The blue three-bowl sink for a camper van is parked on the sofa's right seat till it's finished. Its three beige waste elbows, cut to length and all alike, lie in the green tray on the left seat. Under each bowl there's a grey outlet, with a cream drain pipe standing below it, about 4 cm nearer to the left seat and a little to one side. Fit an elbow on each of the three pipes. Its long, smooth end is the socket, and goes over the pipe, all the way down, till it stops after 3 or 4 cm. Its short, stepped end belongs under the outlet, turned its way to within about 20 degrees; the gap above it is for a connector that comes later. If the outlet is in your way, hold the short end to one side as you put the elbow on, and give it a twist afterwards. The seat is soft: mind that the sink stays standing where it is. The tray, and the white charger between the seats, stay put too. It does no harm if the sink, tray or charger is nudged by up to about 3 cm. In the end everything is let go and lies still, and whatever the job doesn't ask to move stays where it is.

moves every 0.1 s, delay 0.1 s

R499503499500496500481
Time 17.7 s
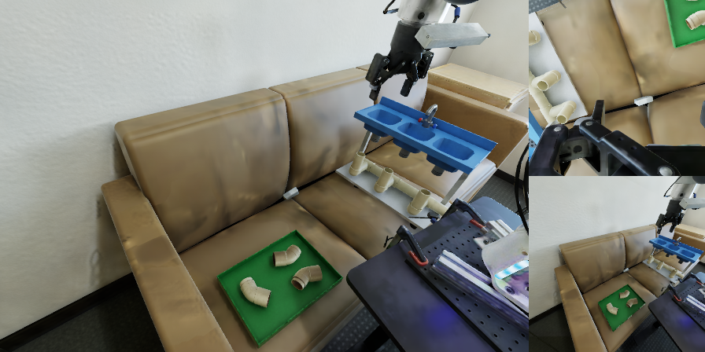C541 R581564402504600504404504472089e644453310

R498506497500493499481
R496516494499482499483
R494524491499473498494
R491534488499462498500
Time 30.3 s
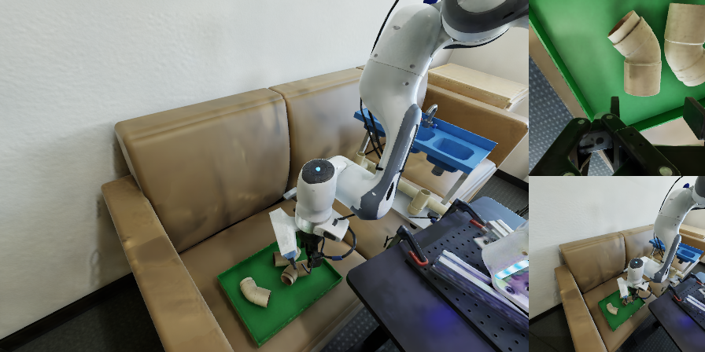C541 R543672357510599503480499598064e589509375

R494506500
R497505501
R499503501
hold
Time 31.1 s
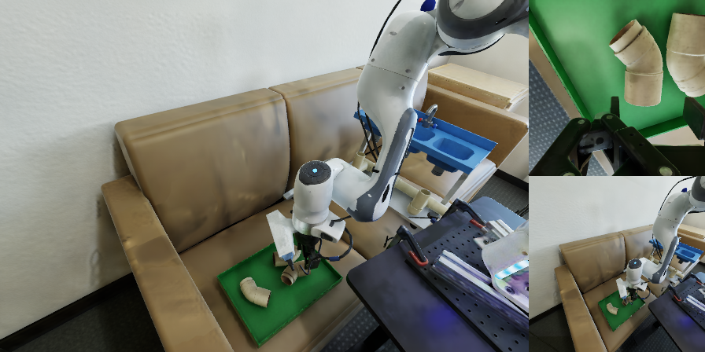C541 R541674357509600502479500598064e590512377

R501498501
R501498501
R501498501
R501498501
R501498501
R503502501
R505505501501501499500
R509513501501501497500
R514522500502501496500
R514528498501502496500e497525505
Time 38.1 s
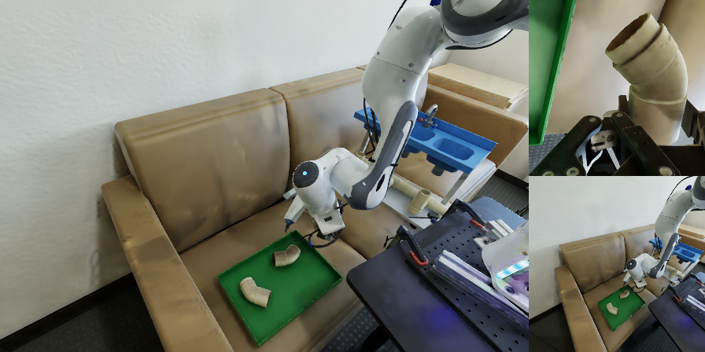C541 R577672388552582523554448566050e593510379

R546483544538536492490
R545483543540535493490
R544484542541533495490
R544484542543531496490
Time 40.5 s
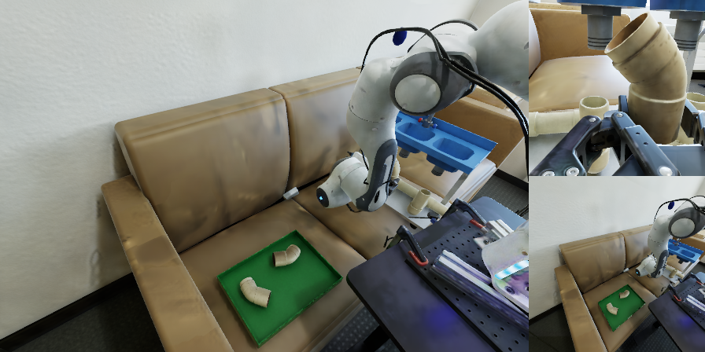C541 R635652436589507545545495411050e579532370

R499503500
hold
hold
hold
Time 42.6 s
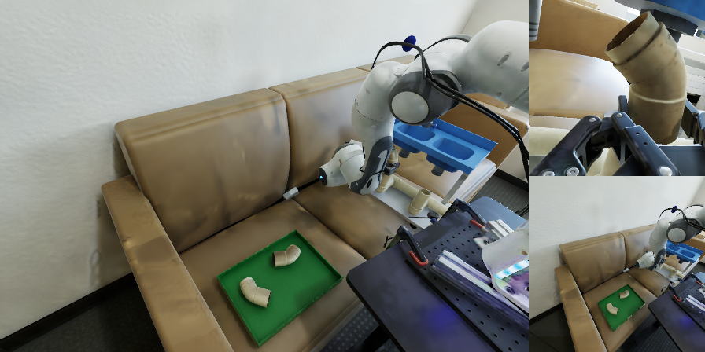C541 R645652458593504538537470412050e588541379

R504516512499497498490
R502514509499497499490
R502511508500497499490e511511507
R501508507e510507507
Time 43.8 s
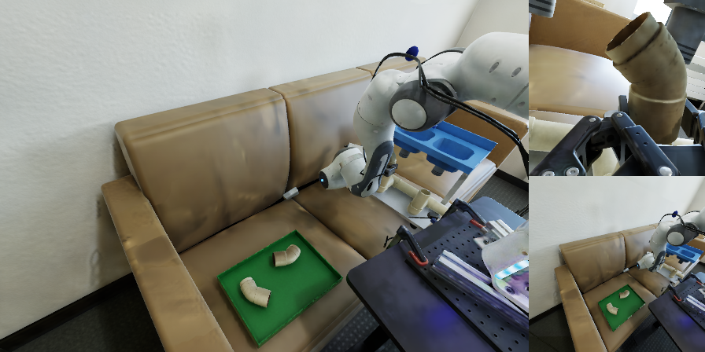C541 R646657462592503540539467414050e592546381

hold
hold
hold
hold
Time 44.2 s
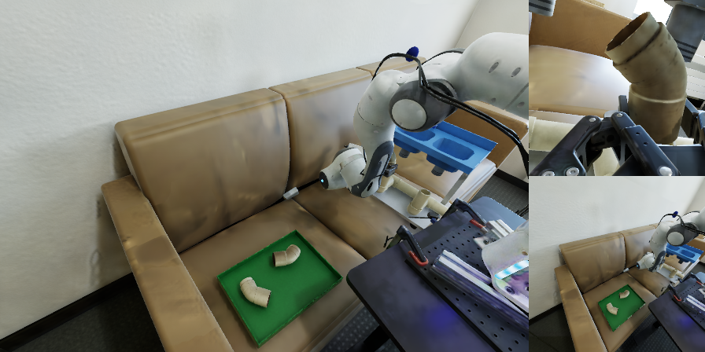C541 R646657462592503540539467414050e592547382

hold
R499500500
R499501499
R498504499
R497506499
R498506499
R499504498
R501503496
R503502493
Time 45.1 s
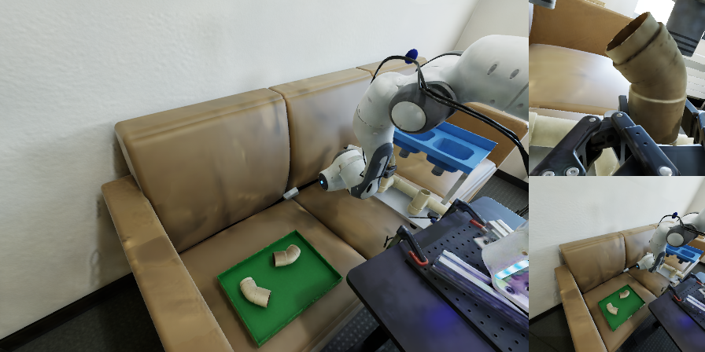C541 R646658461591503540539467414050e592548381

R504501492e503497503
R504500491e503496503
R504501493503500502490
R504502495505501504490
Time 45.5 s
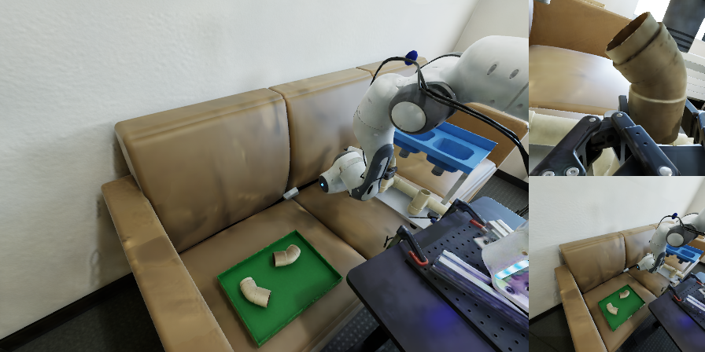C541 R646659460591502541540469414050e593548381

R504503495509501507490
R503504495512501510490
R503506496513501511490
R503508497513501512490
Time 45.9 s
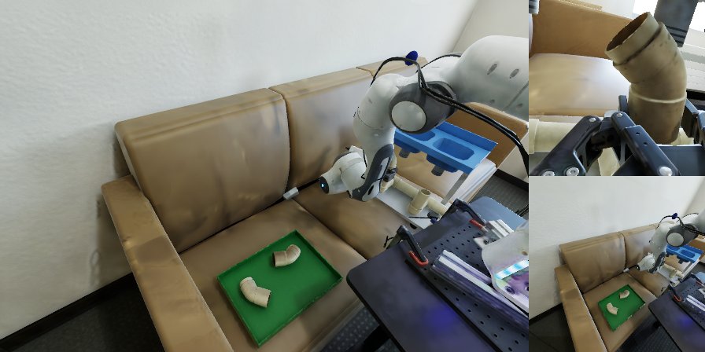C541 R647659460591502541540480411050e593548382

R502511498509501510490
R503513499506501509490
R503516498502505506490e512505508
R503518498500508505490e516513509
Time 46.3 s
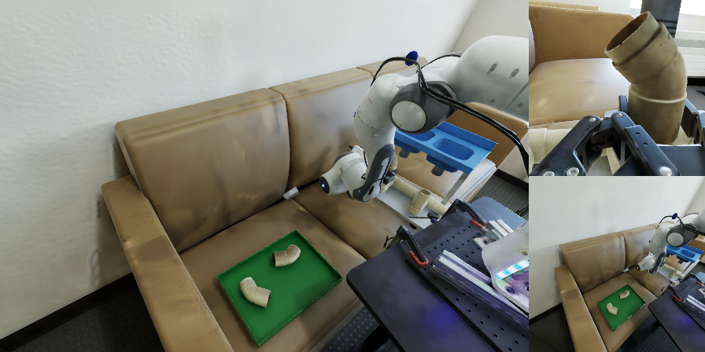C541 R647661459591504540540493409050e594549382

R503518498499513504490
R502517497499517502490
R502514497498515501490
R501515497498516501490
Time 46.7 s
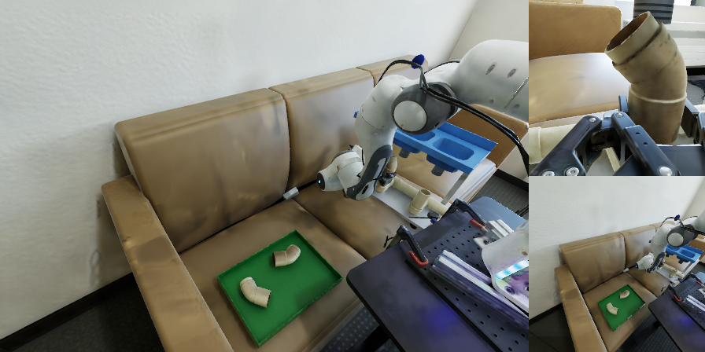C541 R647664459595506530530495405050e598553384

R501517496497517501490
R501516497497515501490
R501516497497513501490
R501514498497509501490
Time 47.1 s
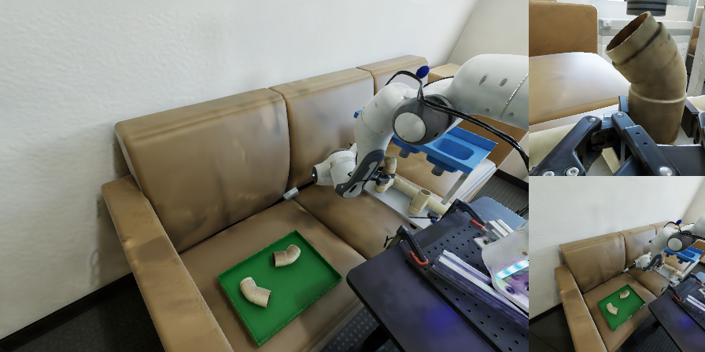C541 R647665458598506518519495402050e601560384

R501512498497506501490
R501510498498504502490
R501508498498503502490
R501507499498502502490
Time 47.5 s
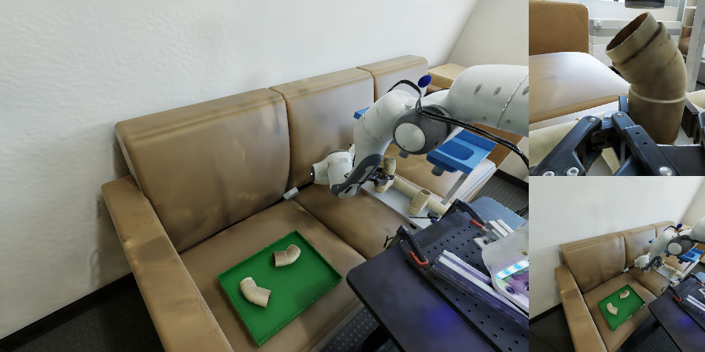C541 R647667458599505514514495401050e604565383

R501505499498502502490
R501504499
R501503499
R501503499
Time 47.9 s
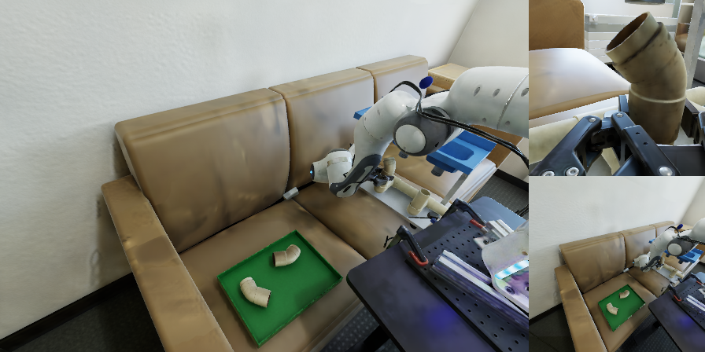C541 R647668458599507512512493401050e604566383

R501503499
R501503499
R501503499
R501503499
R501502499
R501502499
R501502499
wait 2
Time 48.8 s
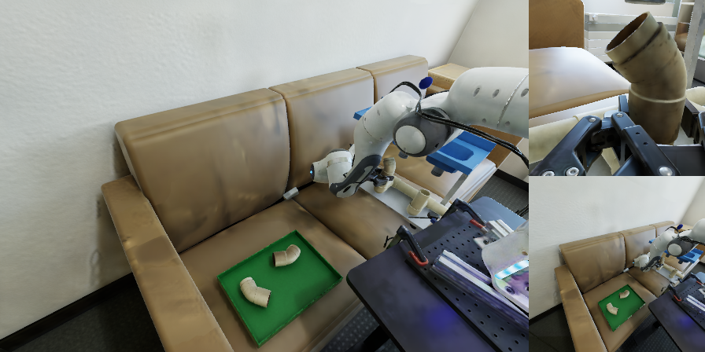C541 R647668458599507512512493401050e604566383

hold
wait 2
R501501499500500500517
R501501499500500500517
R501501499500500500517
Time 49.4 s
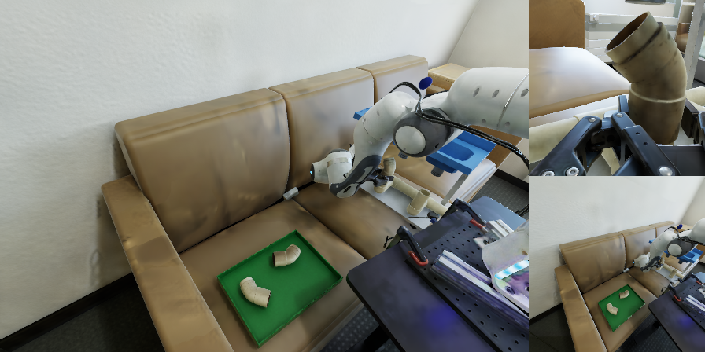C541 R648668458599507512513493401053e604566383

R500499500500500500511
R497495503
R495493504
R495493505
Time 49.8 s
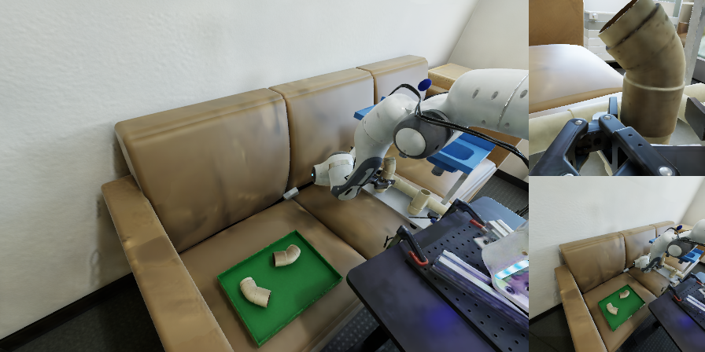C541 R649670457599507512513492401067e604567383

R495493504
R496494502
R498496500
R499498498
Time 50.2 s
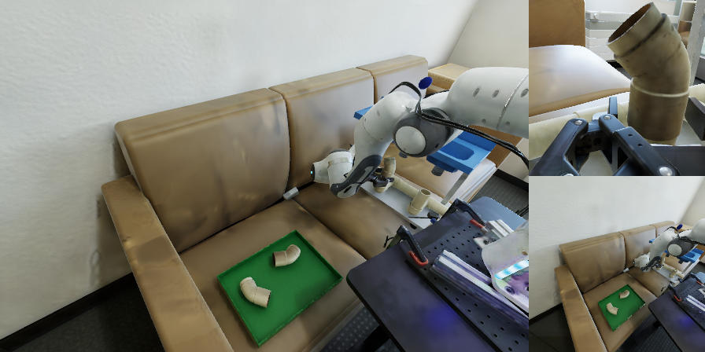C541 R648669458599508512513493401067e604566383

R500499497
R500499497499498499500
R500499498499495499500
R500498500500488500500
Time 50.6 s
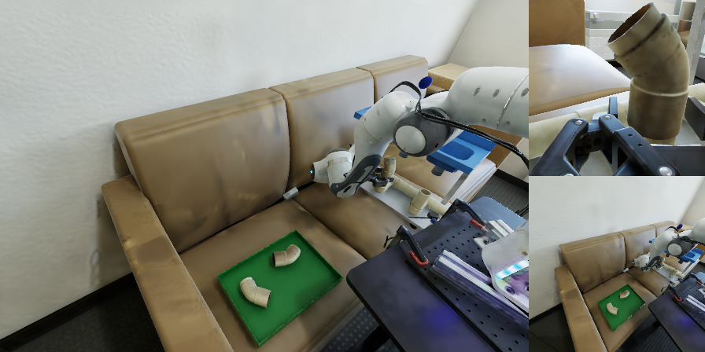C541 R647669458599508512513493401067e604565383

R499497502500482502500
R497496503500477503500
R498493502499475504500
R499491501499474504500
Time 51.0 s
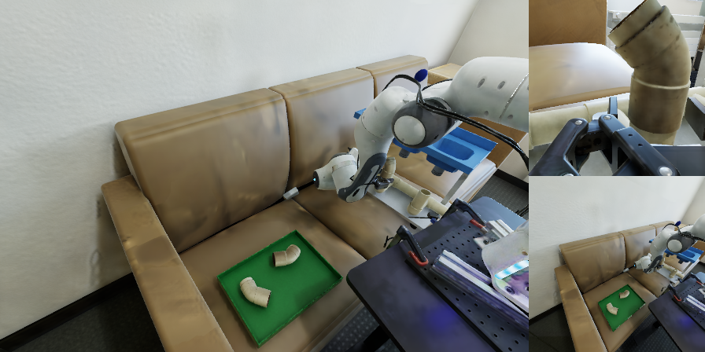C541 R647670459596509528528493404067e600559384

R501490500499473504500
R502490499499473504500
R502490499499473505500e482463494
R501490499498474505500e483468493
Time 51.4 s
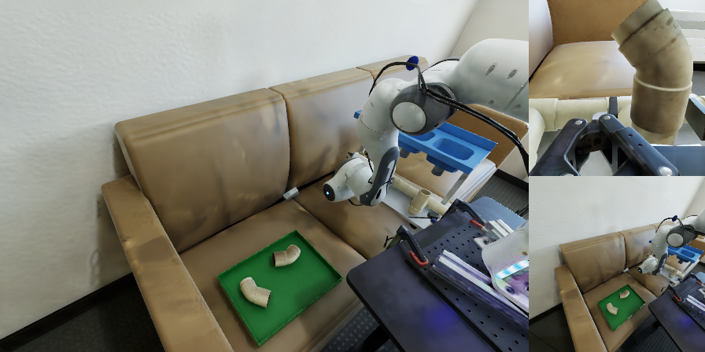C541 R646670460585512552553495415067e594549382

R500491499498475505500
R500491500498475505500
R499491501498475505500
R498492501498474504500
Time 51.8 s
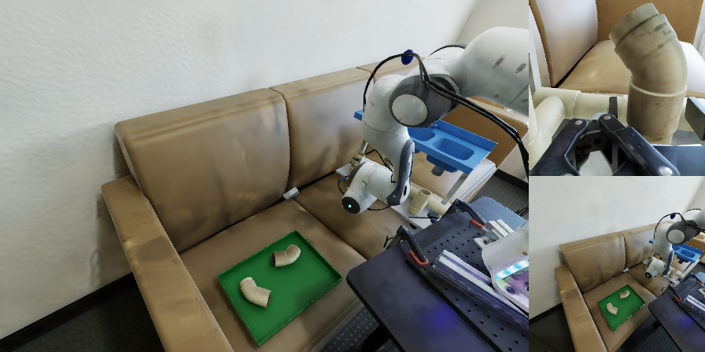C541 R645669460565516574575497434067e590544380

R498493501498475504500
R497493502498475504500e487496488
R497494503498475504500e490499490
R498494504499477504500
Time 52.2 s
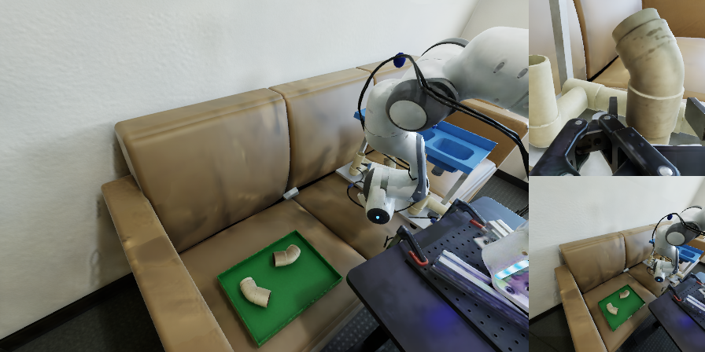C541 R644668459546519587588499453067e586543377

R499492505500478503500
R499493505500483502500
R498495505501486501500
R498496505501491500500e500504499
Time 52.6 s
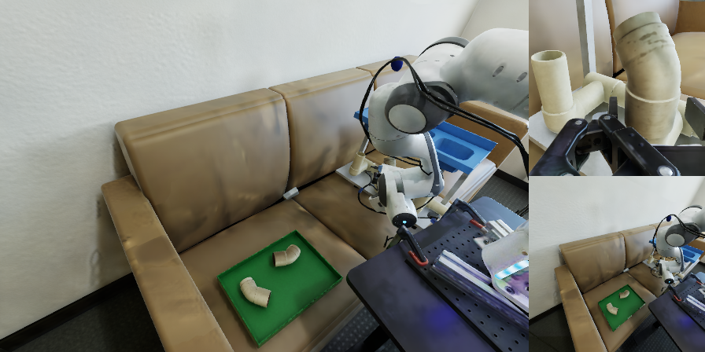C541 R644667459527522594596503471067e585543375

R498496506501494499500e501503500
R499497507501496499500
R500497506501497499500
R501498506501498499460
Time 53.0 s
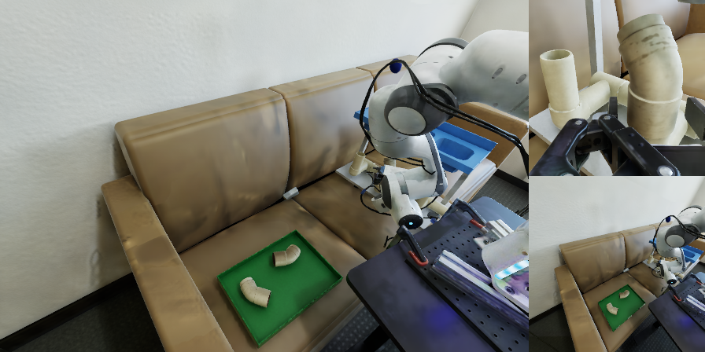C541 R643667459524521595597503475067e584543375

R502498505501498499460
R503499504500499500460
R503500503500499500460
R499500504500499500460
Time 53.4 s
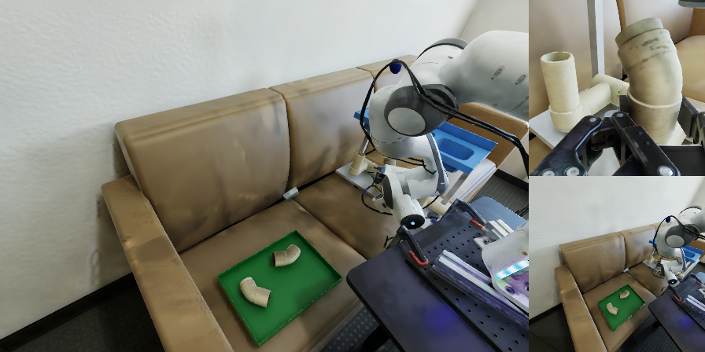C541 R644666460522521595597502477049e585543375

R500500503500500500460
R500500503501500500460
R500500503
R500500503
R500500503
R500500503
R500500503500502500490
R500501503500504500490
R501503503500509500490
R501505503500514500490
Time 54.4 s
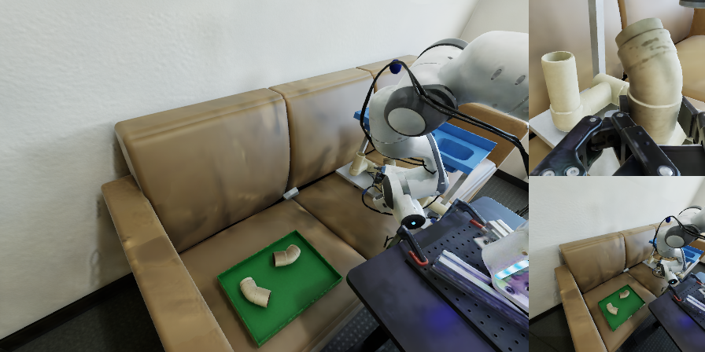C541 R643667460522521595597503477049e585544375

R502505502499521499490e514487515
R502505502498525499490e517483519
R503504502497528500490
R503504501496529500490
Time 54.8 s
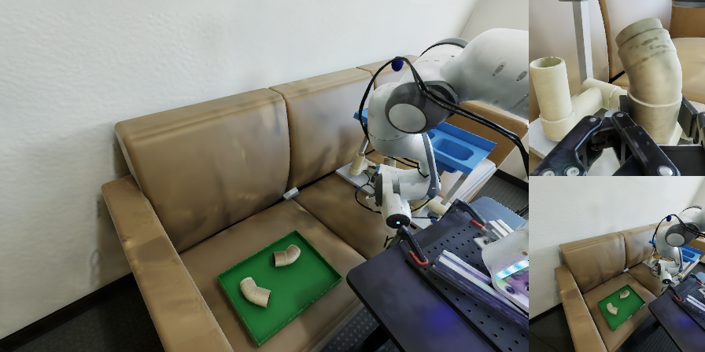C541 R644667459539518590592502460049e586542377

R503504501496529501490
R503504501495528501490
R503505501495528501490
R503505500495528501490
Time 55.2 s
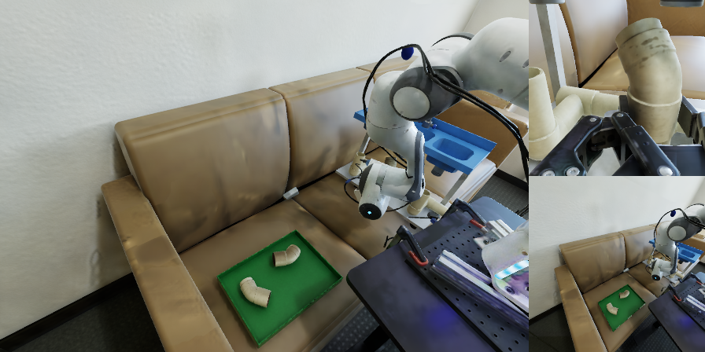C541 R644667459561518577579502438049e590539381

R503505500495528502490
R503505500496528502490
R503504499496528501490
R504505499496527501490
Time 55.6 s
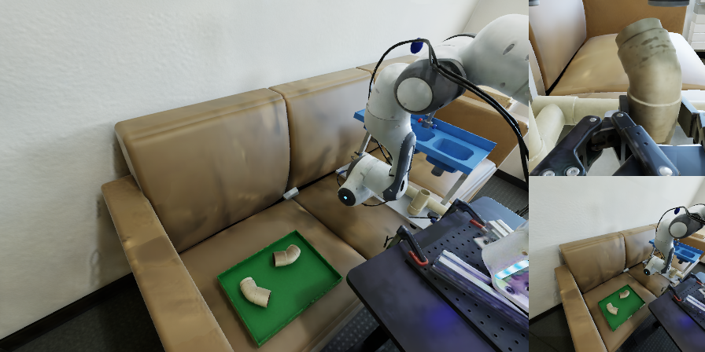C541 R645667459578519559560501420049e594539384

R504505499496527500490
R504506499496527500490
R504507498496527499490
R503507498496527500490
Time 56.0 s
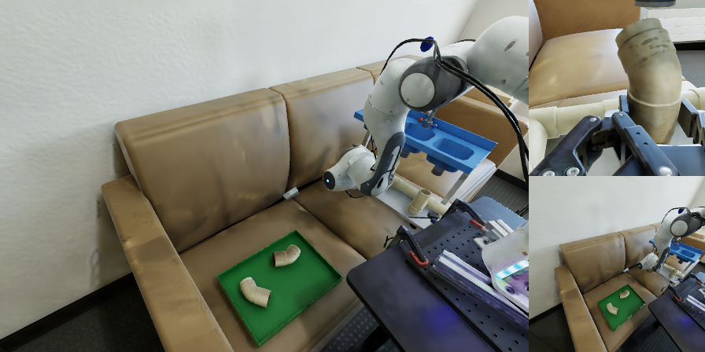C541 R645666458590520538538501408049e599542387

R503508498496526500490
R503509498496526500490
R503509497496524500490
R503510497496522500490
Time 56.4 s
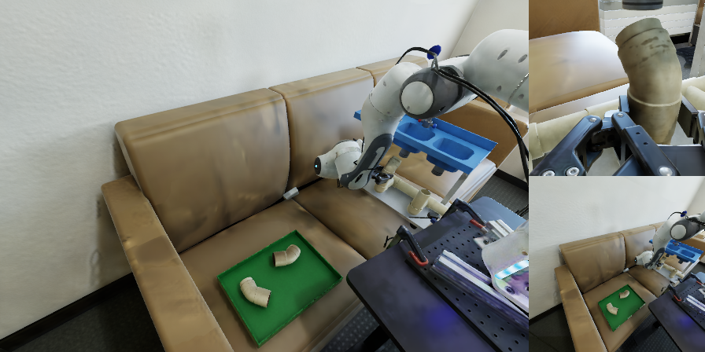C541 R645665458597520515515500401049e604549389

R503510498496517501490
R503511498496513501490
R503510498496509501490
R503510499497506502490
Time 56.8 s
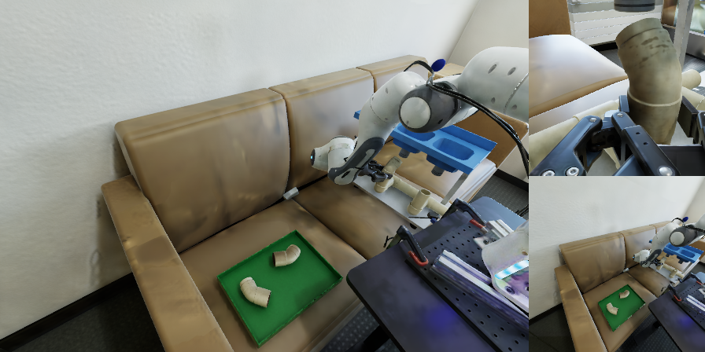C541 R645665457598519503503500400049e606557388

R503510499497504502490
R503510499497503503490
R503509499497503503490
R503509499497502503490
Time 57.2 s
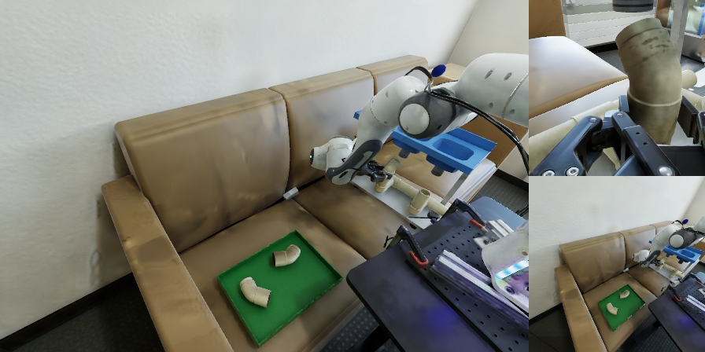C541 R645666457598518500500500400049e607560388

R503509499497502503490
R503509499497502503490
R503509499497502503490
R503509499497502503490
R503509499497502503490
R503509499497502503490
R503509499497502503490
R502508499497501503490
R502507499497501502490
R501504500498499502490
R500502500498497501490
R500502500498492501490
R500503501498488501490
R500504501499484502490
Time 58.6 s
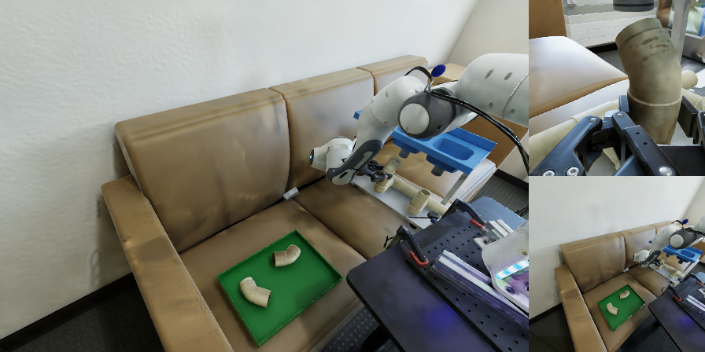C541 R645666457598517503504499400049e606558388

R499503501499482502490
R500502501499484503490
R500501501499486503490
R500501500499491504490
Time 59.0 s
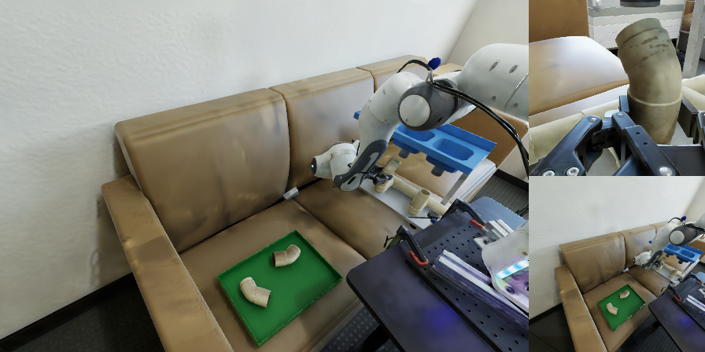C541 R645667458597516516516499401049e604554388

R500501500499494504490
R500501500498497503490
R500501500498499503490
R500502499498502503490
